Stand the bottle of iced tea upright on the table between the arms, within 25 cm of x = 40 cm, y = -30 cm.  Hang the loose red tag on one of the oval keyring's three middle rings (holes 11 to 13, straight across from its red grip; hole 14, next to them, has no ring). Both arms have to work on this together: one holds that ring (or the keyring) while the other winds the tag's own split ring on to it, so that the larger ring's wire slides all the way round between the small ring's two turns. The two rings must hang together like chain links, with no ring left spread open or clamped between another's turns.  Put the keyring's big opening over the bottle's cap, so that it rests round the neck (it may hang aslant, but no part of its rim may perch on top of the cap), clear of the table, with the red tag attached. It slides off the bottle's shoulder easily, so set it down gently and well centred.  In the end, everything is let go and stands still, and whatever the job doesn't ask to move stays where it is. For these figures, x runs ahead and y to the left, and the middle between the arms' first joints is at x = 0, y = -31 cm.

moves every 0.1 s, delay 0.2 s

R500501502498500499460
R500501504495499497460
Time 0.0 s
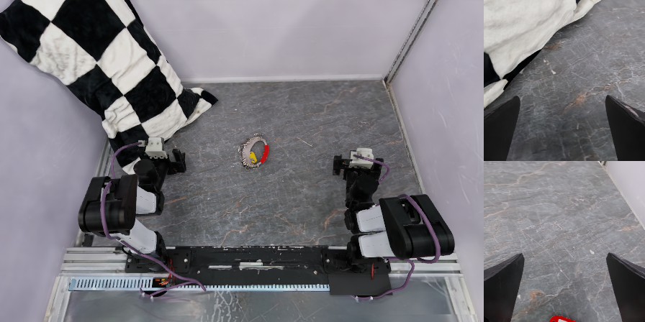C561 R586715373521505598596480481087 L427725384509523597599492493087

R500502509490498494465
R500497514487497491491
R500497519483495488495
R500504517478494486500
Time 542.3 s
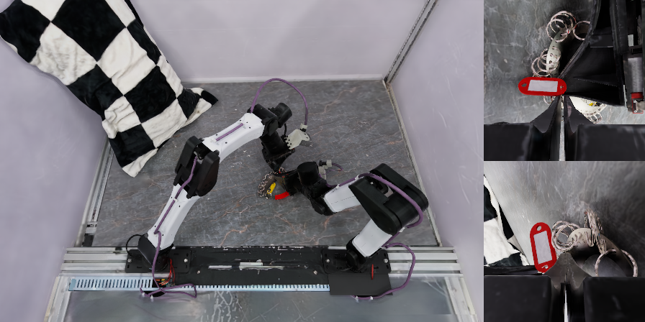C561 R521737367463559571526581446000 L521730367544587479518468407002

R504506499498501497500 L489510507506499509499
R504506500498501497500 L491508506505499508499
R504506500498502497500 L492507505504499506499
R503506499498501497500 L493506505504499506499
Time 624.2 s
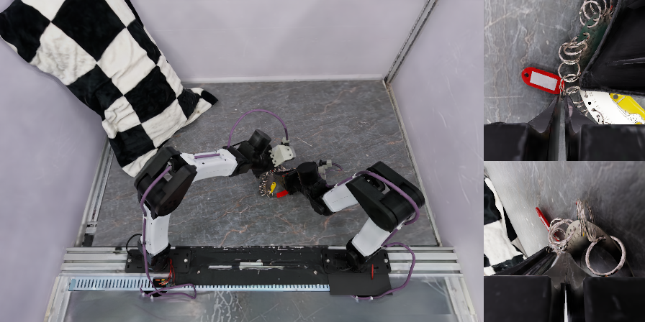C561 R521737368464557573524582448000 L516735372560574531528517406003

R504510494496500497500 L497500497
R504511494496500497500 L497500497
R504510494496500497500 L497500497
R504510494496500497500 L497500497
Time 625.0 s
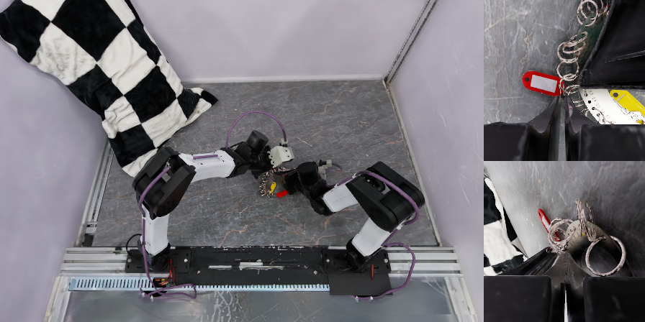C561 R521737368464557573524582448000 L515735371562572530526517405003

R504511494496500497500
R504510494496500497500
R504510493496500497500
R504510494496500497500
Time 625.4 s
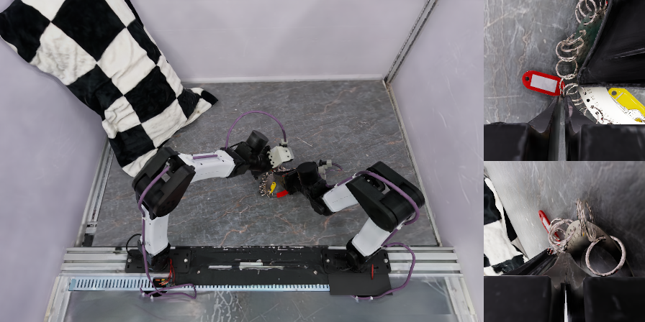C561 R521737368464557573524582448000 L515735371562573530526517405003

R504511494496500497500
R504510494496500497500
R504511494496500497500 L500500501501500497498
R504510494496500497500 L500500501502501494498
R504510494496500497500 L500500501503501489498
R504510494496500497500 L501499501504502485498
R504511494496500496500 L503499502505503483498
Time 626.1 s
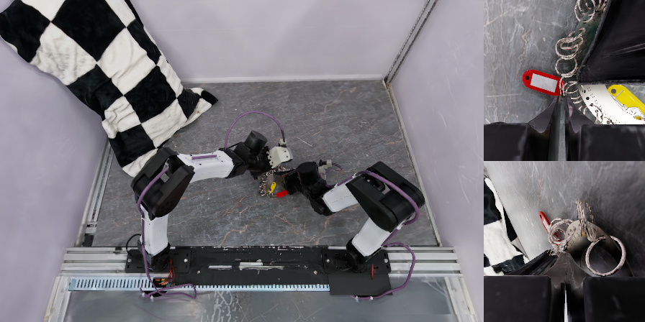C561 R521737368464557573524582448000 L514735371563571530526516405003

R505511494496500497500 L504499503506503482498
R505510494496500497500 L505498503506503482498
R505510494496500497500 L505498503506502482498
R504510493496500497500 L504498502505502481498
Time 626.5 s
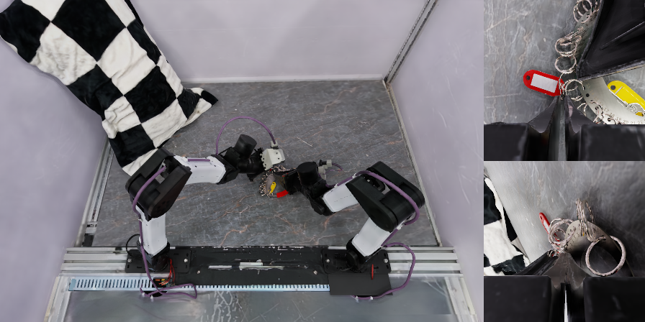C561 R521737368464557573524582448000 L513735370574560530526517405003

R504511493496500497500 L505498503505503481498
R504511494496500496500 L506497504505503481498
R505510494496500496500 L507497505505503482498
R505510494496500496500 L507497504504502487498
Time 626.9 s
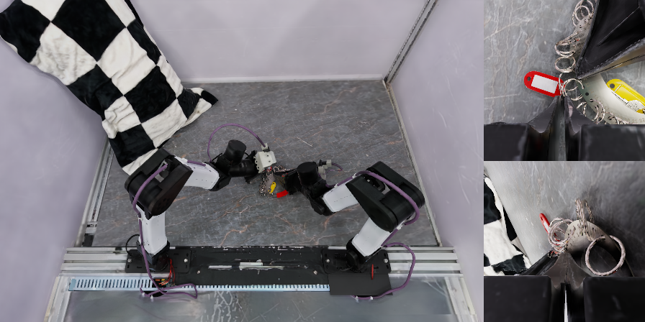C561 R521737368463557573524582448000 L513735370582548531526516405003

R505511495496500496500 L506497504504501491498
R505510494496500496500 L505497503503500494498
R505510494496500496500 L505497503502500495498
R505510494496500496500 L505498503502500495498
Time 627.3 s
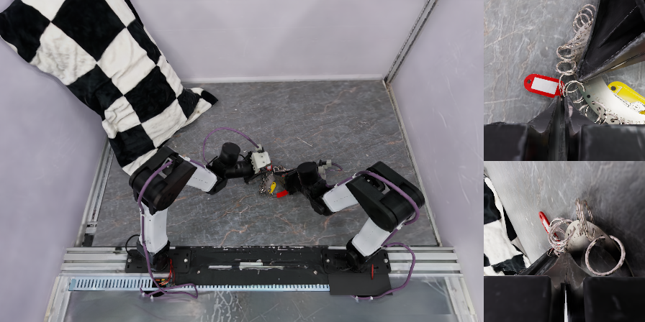C561 R521737368463557573524582448000 L513735370587539530526516405003

R505510494496500496500 L506497503502500496498
R505510494496500496500 L505497503502500496498
R505510494496500496500 L504497502502500497498
R505510494496500496500 L503497501
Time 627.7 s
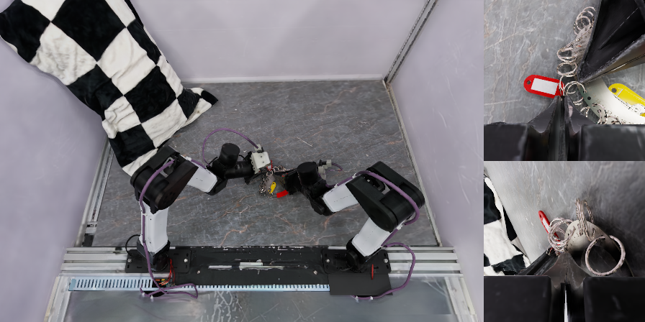C561 R521737368463557573524582448000 L514735371588537531527516405003

R505510494496500496500 L502497501
R505510494496500496500 L502497501
R505510494496500496500 L502497501
R505510494496500496500 L502498501
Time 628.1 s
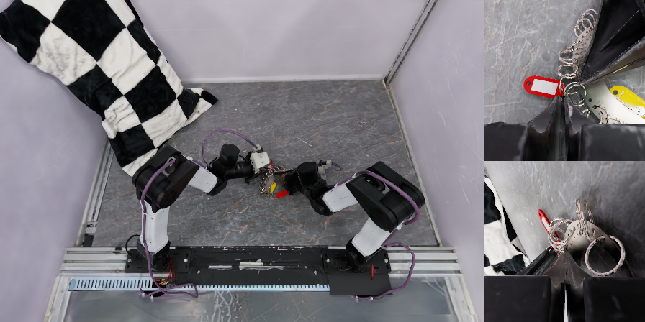C561 R521737368463557573524582448000 L514735371588536531527516405003

R505510494496500496500 L502498501
R505510494496500496500 L501498501
R505510494496500496500 L501498501
R505511494496500496500 L501498501
R505511494496500496500 L501498501
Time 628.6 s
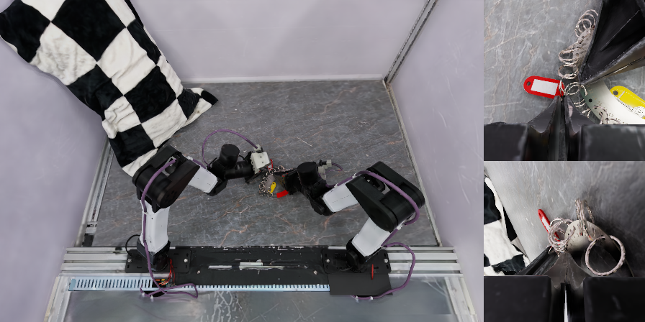C561 R521737368463557573524582448000 L514735371588535531527516405003

R505511494496500496500 L501498502
R505510494496500496500 L500498502501500500514
R505510494496500496500 L501498501501500500507
R505510494496500496500 L501498501501500500505
R505511494496500496500 L501501498
R505510494496500496500 L501501498
R505510494496500496500
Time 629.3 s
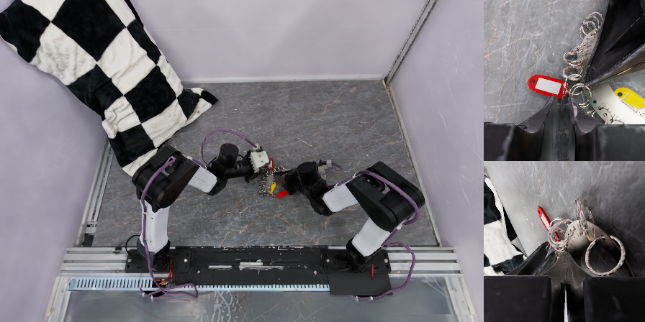C561 R521737368463557573524582448000 L514734372588534532528517406010

R504510494496500496500
R505511494496500496500
R505510494496500496500
R505510495496500496500
R505510494496500496500
R505511494496500496500
R505511494496500496500
R505510494496500496500
R505510494496500496500
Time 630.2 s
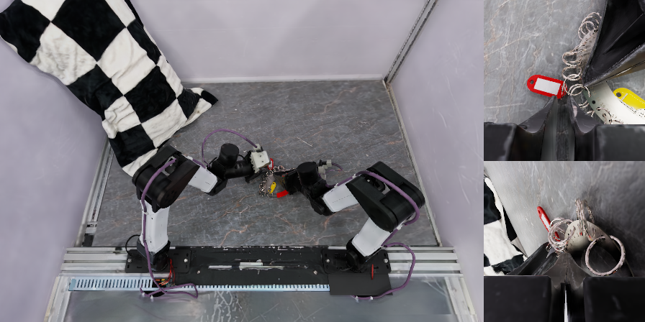C561 R521737368463557573524582448000 L514734372588534532528517405009

R505511494496500496500
R505510494496500496500
R505510494496500496500
R505510494496500496500
R505510494496500497500
R504510494496500497500 L500499500499500504500
R504511494496500496500 L501499500497499509500
R504510494496500496500 L501499500496498514500
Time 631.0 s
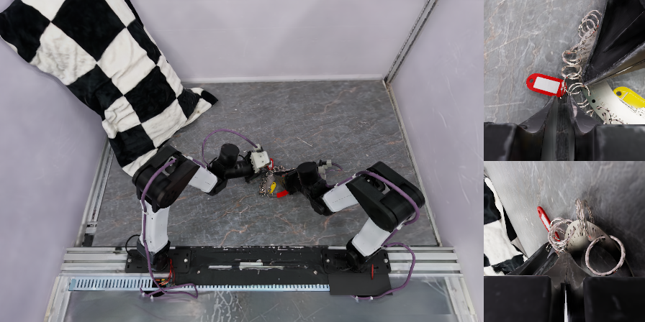C561 R521737368463557573524582448000 L514735372588535532528517405009

R505510494496500496500 L500499499495498518500
R505510495496500496500 L499500498494497520500
R505511494496500496500 L497502498493497522500
R505511494496500496500 L491506501493495525500
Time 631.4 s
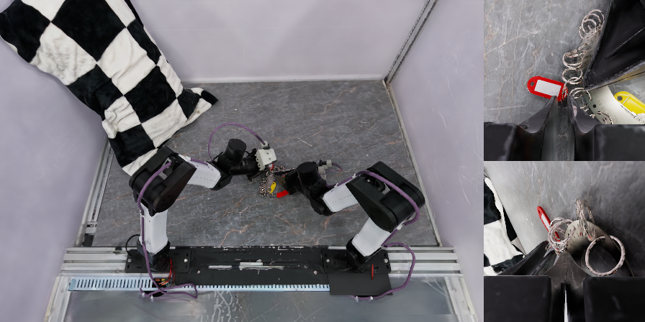C561 R521737368463557573524582448000 L516734372583546531526517405009

R505510494496500497500 L487507504494493526500
R505510494496500496500 L485507504494493526500
R505511494496500496500 L484511502494493527500
R504510494496500496500 L483515502493493528500
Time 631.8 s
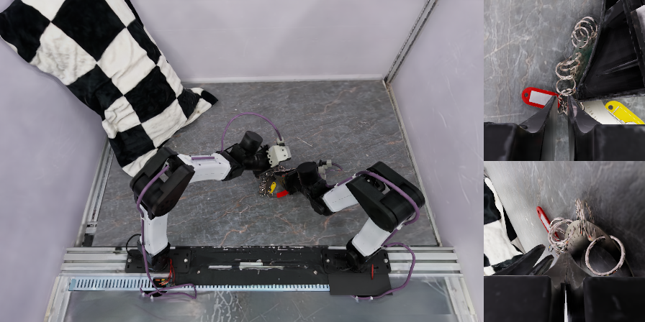C561 R521737368463557573524582448000 L519731371573562528523516404009

R505511494496500496500 L482521502493493529500
R505511494496500497500 L480525500492493530500
R505511494496500496500 L478525500492493530500
R504510494496500496500 L479522500492493530500
